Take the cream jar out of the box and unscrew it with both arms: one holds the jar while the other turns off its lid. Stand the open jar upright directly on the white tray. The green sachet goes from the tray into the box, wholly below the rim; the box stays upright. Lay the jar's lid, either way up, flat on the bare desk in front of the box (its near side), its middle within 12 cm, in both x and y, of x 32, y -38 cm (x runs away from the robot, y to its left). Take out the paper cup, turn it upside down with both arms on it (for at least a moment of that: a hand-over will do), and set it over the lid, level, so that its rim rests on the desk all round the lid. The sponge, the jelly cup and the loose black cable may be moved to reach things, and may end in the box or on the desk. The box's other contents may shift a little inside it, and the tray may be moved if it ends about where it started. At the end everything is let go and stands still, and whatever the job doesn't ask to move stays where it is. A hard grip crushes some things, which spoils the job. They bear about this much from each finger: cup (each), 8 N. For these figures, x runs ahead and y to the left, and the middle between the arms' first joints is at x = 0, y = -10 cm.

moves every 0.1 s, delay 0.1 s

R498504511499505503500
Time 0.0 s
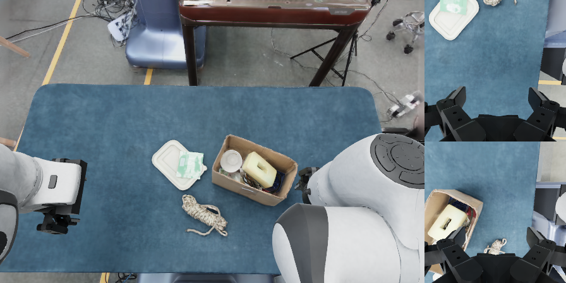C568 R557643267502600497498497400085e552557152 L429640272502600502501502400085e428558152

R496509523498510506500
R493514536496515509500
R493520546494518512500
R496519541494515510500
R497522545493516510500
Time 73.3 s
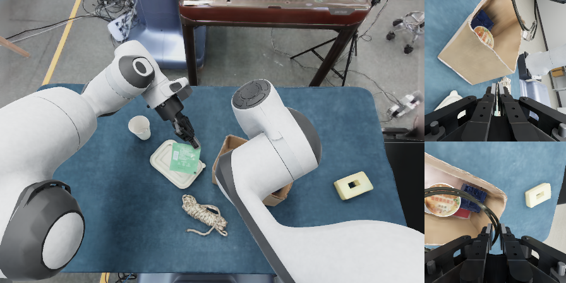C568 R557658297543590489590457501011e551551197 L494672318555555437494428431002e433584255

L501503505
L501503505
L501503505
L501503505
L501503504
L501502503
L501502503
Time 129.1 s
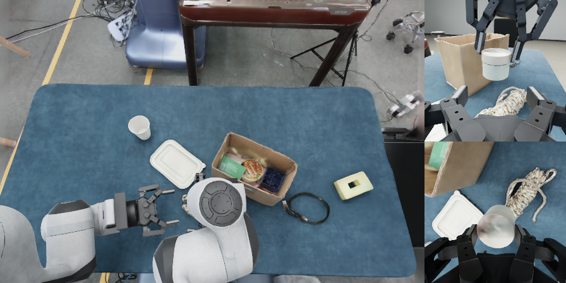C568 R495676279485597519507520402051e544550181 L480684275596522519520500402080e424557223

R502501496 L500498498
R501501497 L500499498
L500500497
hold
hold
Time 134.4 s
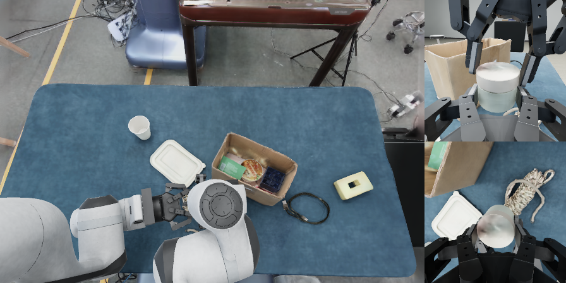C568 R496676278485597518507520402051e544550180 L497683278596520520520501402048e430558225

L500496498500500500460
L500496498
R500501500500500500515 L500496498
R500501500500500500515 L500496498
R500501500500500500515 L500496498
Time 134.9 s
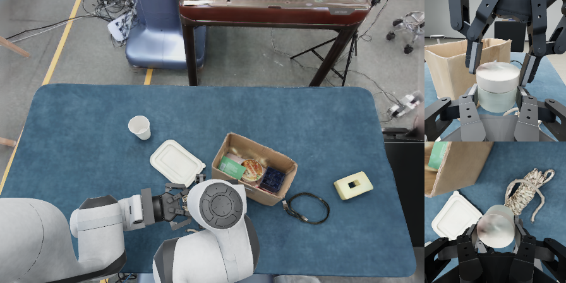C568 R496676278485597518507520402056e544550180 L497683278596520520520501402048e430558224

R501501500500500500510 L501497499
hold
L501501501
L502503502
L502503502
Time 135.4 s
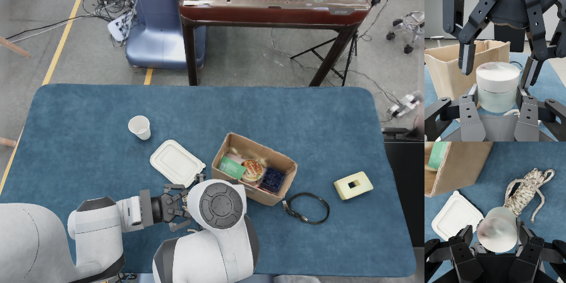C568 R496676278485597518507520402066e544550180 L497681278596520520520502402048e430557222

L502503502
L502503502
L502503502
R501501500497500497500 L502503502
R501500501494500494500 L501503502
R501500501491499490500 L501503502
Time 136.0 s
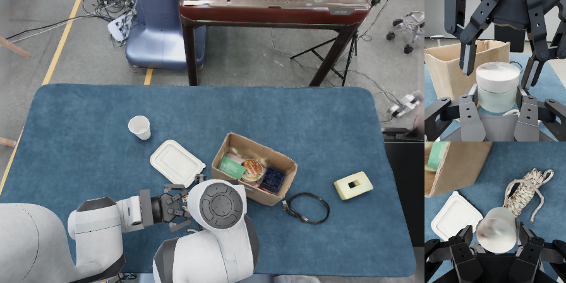C568 R496676277486598516507517402066e544550181 L497681277596520520520501402048e430557222

R500499504490499487500 L501503502
R498499506491499488500 L501503502
R497500507491499489500 L501504502
R497501507493499491500 L501504502
R497502507495500492500 L500504501
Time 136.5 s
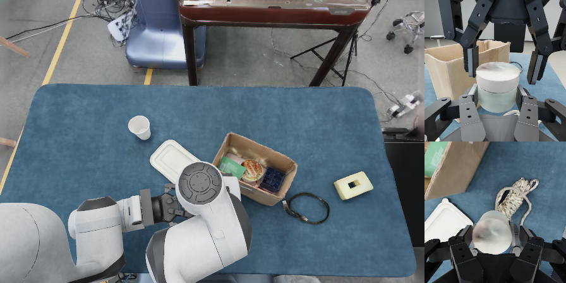C568 R497675276499600504509504401066e543550184 L497682278596520520520501402048e430557223

R497501507497500494500 L500503501
R498501506498500496500
R499500505499499497500
R500499505
R500499505501499497500
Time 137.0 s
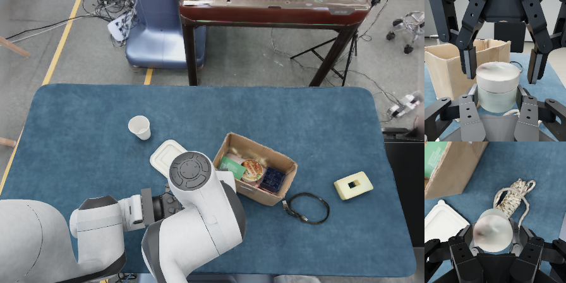C568 R497676277501600501509501400066e542550188 L497682278596520520520500402048e430558224

R499499504
R498500503
hold
hold
hold
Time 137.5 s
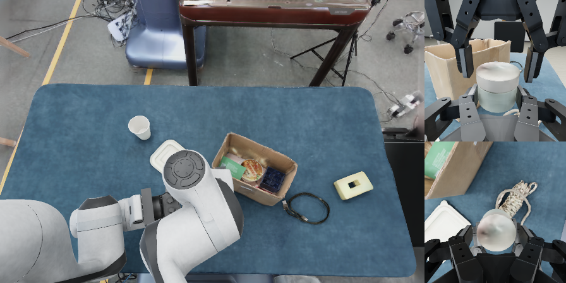C568 R496676278504600502510501400066e542550189 L497683278596520520520500402048e430558224

hold
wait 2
R501498499
R501497499
R501497499500500500460
R501497499500500500460
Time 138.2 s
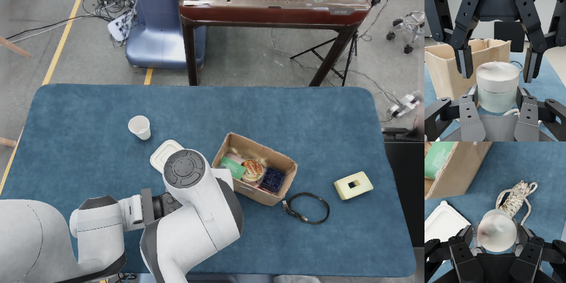C568 R496676278504600501510501400065e542551189 L497683278596520520520501402048e430558224

R501497499500500500460
R501497500500500500460
R500497500500500500460
R500497500500500500460
R500497500
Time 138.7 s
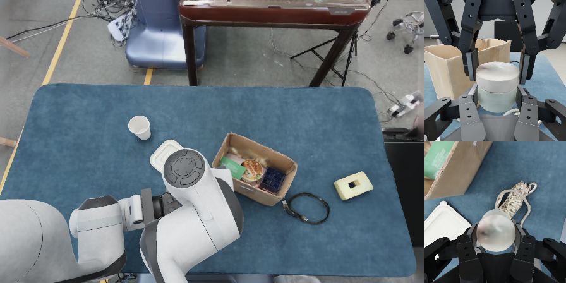C568 R496676278504600501510500400050e542551189 L497683278596520520520501402048e430558224

R500497500
R500497500
R500497500
R500498500
R500498500
R500498500
R500498500
R500498500500490500490
R500498500500481500490
R500498499499465500490
R501498499499454500490
R501498499498444500490
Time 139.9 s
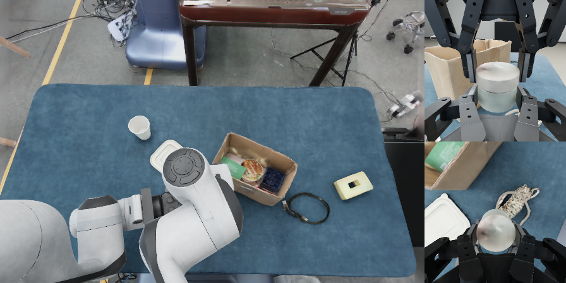C568 R496675278504600501535500406050e542550189 L497682279596520520520501402048e430558224

R501499498498438500490 L500501498
R500499498498434499490 L500501498
R500499498498433499490 L499502498
R500500498498433499490 L499502498
R500500498499433499490 L499502498
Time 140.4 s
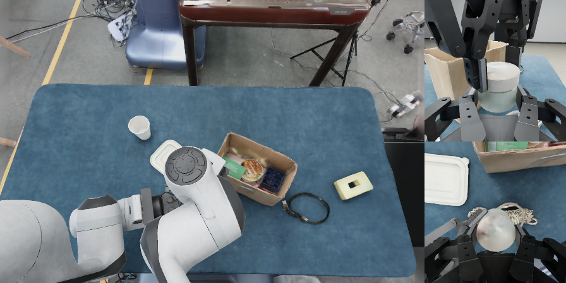C568 R496675278503600500592497461050e543550189 L497682278596519520520502402048e430558224

R501500499499433499490 L499503499
R501500499499433499490
R502501499499433499490
R502501500499433499490
R502501500499433498490
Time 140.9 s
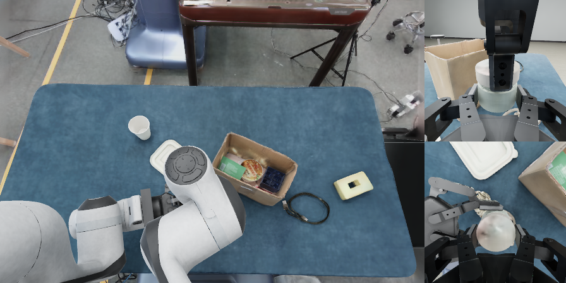C568 R496674278502600500590498544050e545550189 L497683278596520520520501402048e430558223

R503502500499433498490
R503502500499434498490
R503502500498434499490
R503503500498437499490
R503503500499439498490
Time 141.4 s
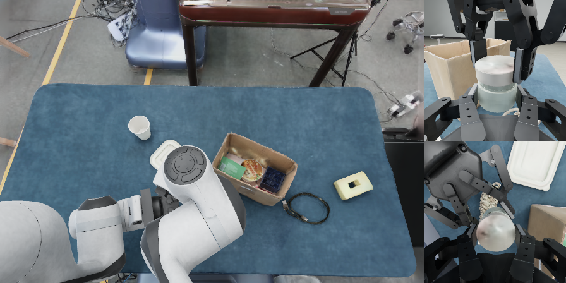C568 R496673278503600500526500596050e546550190 L497683278596520520520501402048e430558223

R503504500499448498490
R503504500500456498490
R503504500500472499490
R503504500500484499490
R503495500500492499490
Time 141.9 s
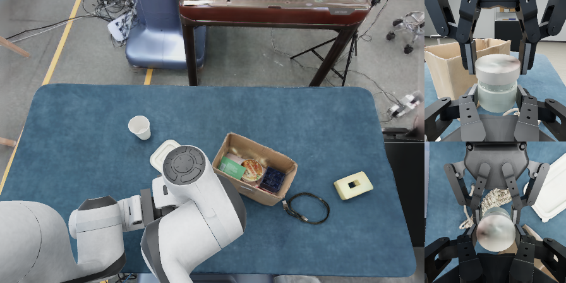C568 R496673278503600500477501597050e546550189 L497682278596520520520501402048e430558223

R502486500500495499490
R502478500501497499490
R502473499
R502481497
R502490496
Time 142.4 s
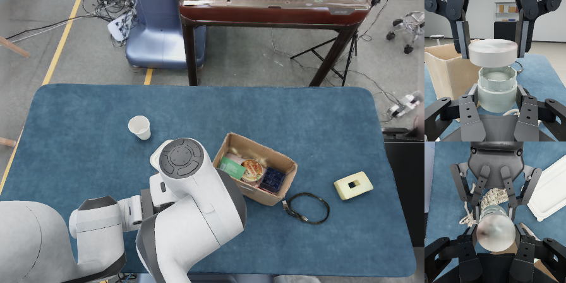C568 R496665279504600501476500597050e547550187 L497682278596520520520501402048e430558223

R502499495
R503505495
R503507495
R502507496
R502506496
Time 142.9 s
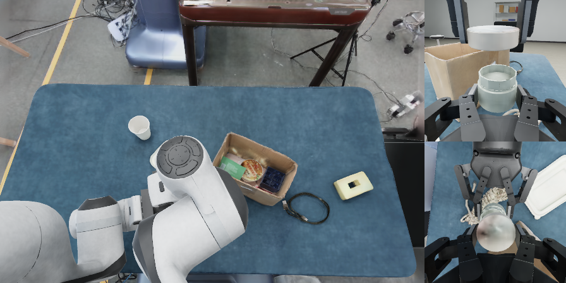C568 R496664279504600501475500597050e548550185 L497682278596520520520501402048e430558223

R502506497
R501504499
R500502500
R500501502
R499500503
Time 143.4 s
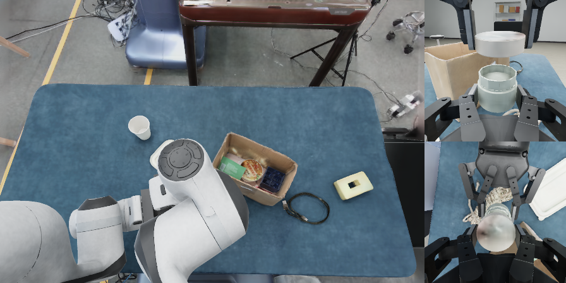C568 R497665277505600500474501596050e548550185 L497682278596520520520501402048e430558223

R500500502
hold
hold
hold
hold
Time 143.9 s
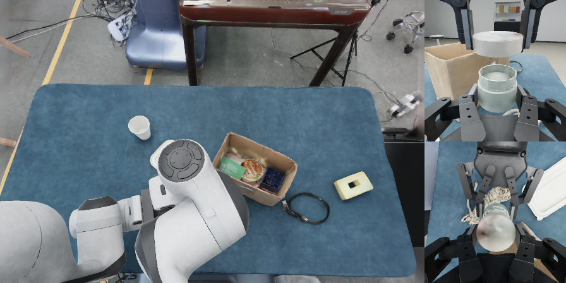C568 R497665278504600501474500596050e549550185 L497682278596520520520501402048e430558224

R513501494499505500490 L493505512
R527502488498510500490 L486509523499499500490
R532502485498512500490 L483511528
R539502480498515501490 L479515533499498501490
R542501476498516501490 L478517535
R544502474498518501490 L478518536499498502490
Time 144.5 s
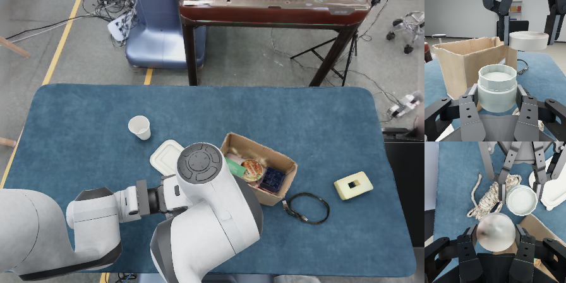C568 R507668275505600498484503599050e551550181 L492685286596521521521501402048e428561229

R534500478498515502490 L483514529
R532507478498515502490 L483515530
R531513479497515502490 L482515532499499502490
R532519478496516501490 L479516536499498502490
R532527480496516501490 L477517540499498503490
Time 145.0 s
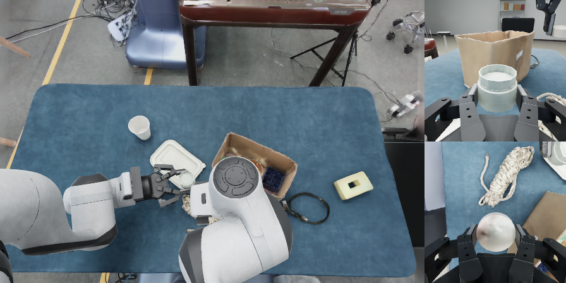C568 R520672267505600494499506600050e554550174 L485689298595522522523500403048e425566237

R530531483496516501490 L476518541499498503490
R527533485496515501490 L477517540499498503490
R526536486496515501490 L481517536
R525539487495514501490 L484516532
R525541489495514501490 L486515528
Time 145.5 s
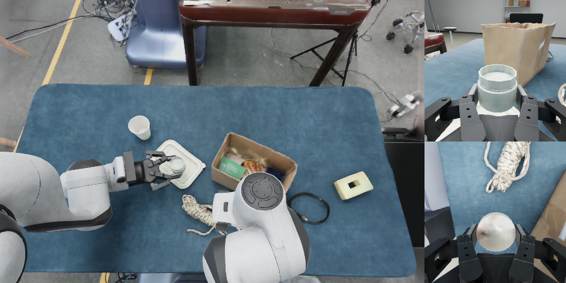C568 R531683260505599490513509599050e554550176 L477695311594524524525500403048e422572244

R525544490495514501490 L490518522
R525545491495514500490 L493522518500499502490
R519537494495512500490 L496518512
R513535497497509500490 L499521508
R509534500500507501490 L500522506
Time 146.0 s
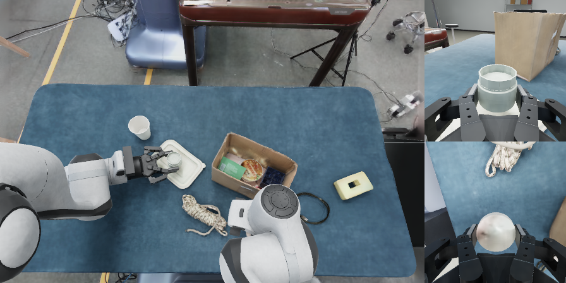C568 R539697256503599487524512596050e552550185 L474702316594525524526498403048e421578250

R505535502503506501490 L500520505
R504536501504505501490 L500517505
R503532501503505501490 L500514506503500501490
R503527501501504501490 L500511506503500501490
R503522502499504500490 L500506506504500501490
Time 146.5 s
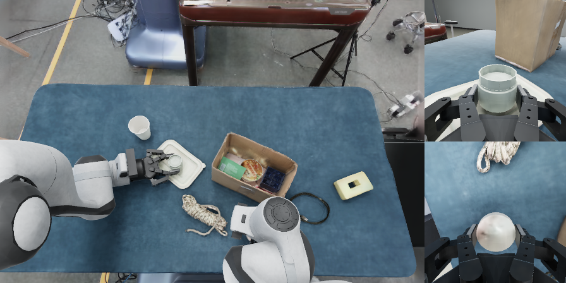C568 R540707255501600493525507597050e551550196 L474709316594525524525496403048e420583253

R502518503499504500490 L500502506504500502490
R502514504499504500490 L500499505504500502490
R502510504499504500490 L500497505504500502490
R502508504498504500490 L500497504504500502522
R502506504498504500490 L500497504504500501522
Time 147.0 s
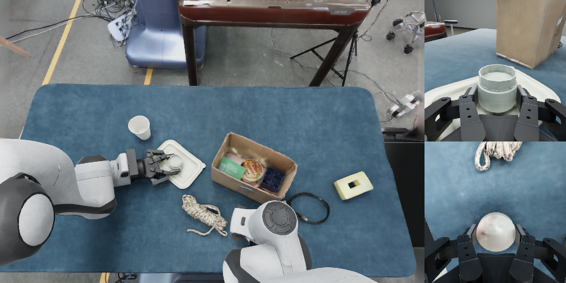C568 R540710255501600493525506597050e550551201 L474710316594525524525497403048e420584254

R502505505498504500490 L500498503503500501522
R502505505498504500490 L500498502502499501516
R502505505498504500490
R501505504499503500490
R499504502
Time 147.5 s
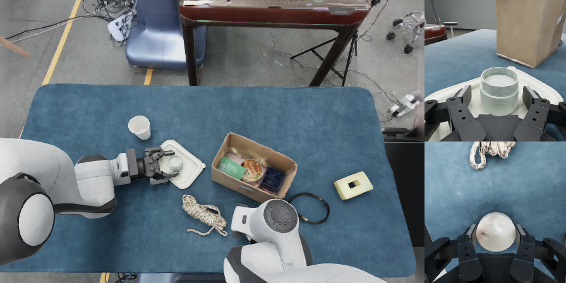C568 R541711256501600492528507596050e550552203 L474710317594525524525500403070e420584254

R498502500
R497500500
R498498499
R499497500 L501498500
R500497500 L501498499
